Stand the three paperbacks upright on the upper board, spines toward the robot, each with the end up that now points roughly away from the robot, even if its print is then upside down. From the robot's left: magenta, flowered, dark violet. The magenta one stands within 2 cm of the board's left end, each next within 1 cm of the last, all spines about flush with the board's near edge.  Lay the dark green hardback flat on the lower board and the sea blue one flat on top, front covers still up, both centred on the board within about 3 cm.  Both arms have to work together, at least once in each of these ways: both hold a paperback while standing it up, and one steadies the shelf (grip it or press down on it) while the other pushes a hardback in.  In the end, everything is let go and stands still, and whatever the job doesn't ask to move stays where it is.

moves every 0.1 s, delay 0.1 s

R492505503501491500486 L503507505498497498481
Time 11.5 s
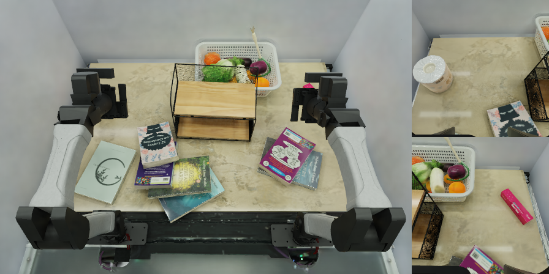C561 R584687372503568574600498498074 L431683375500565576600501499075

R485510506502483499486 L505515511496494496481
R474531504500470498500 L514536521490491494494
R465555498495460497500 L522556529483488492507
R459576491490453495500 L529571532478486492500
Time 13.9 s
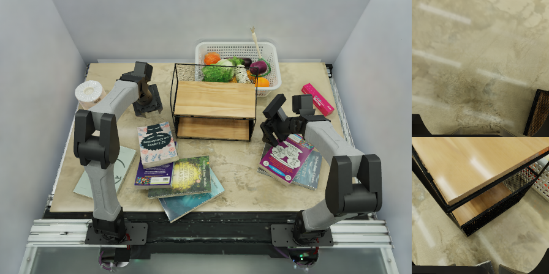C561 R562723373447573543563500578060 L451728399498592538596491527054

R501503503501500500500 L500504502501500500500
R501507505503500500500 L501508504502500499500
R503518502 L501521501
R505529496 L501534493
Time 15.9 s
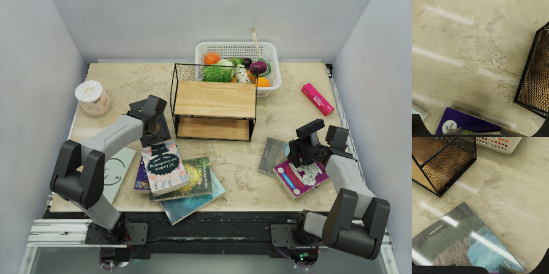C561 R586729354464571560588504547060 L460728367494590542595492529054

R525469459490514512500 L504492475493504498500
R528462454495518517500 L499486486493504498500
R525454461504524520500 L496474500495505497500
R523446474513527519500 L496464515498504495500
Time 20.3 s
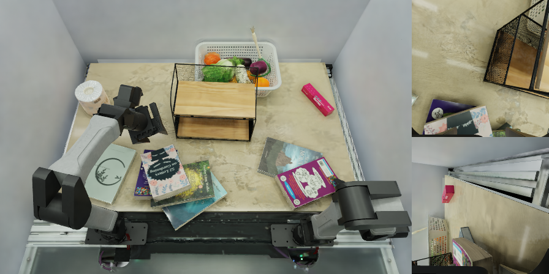C561 R617733328506542591507590458060 L464707362533584542588456519069

R481500511500500511500 L522482476506510476500
R481495507500499508500 L522481476506511476500
R483490504500499505500 L521481476506511477500
R486486503501499500493 L521481474506512477500
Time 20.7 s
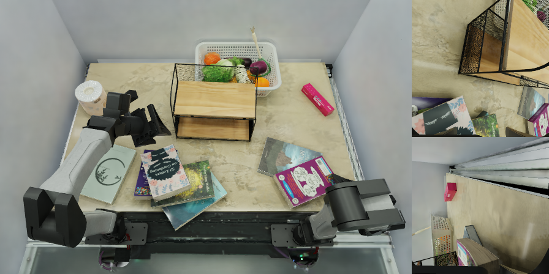C561 R614730331504542591503591458060 L469700357555570545576435507069

R489485503501498496493 L521480473506512477500
R489489502501498496489 L520479472505513478500
R490494501501497498493 L520479471504513478500
R491497501501497499487 L519479470504514479500
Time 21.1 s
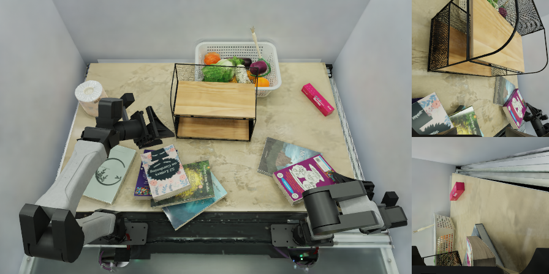C561 R613725331507540591510591459041 L475693352574551544560420491069

R491498502501497498494 L518480467504515480500
R492497502501497497461 L516481465504517481500
R492498502501497498468 L515482464503518482500
R490501502501497501476 L514483462503519483500
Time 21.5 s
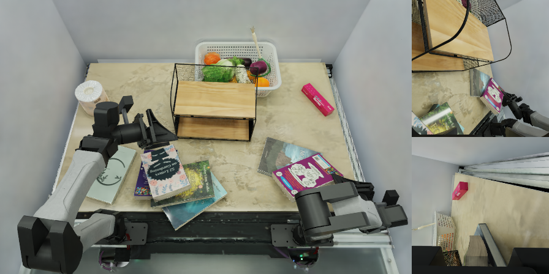C561 R613723332507539592514591461023 L479686346587533536543413476069

R490505500499498502479 L512484461502519484500
R486498498498497505479 L511486458502521486500
R483492496498497507479 L510488456501522487500
R491476496499498503490 L509492456500522489500
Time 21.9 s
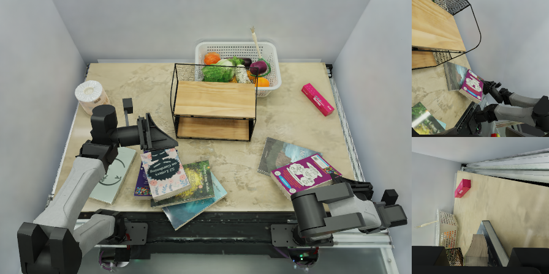C561 R608722331503540592509591460021 L483678338597514520521411460069

R503459498502499497490 L508495455498522491500
R505449510507497493490 L506500463497518494500
R498448521512495493490 L504503471496513496500
R469454531516486501490 L502505480496508498500
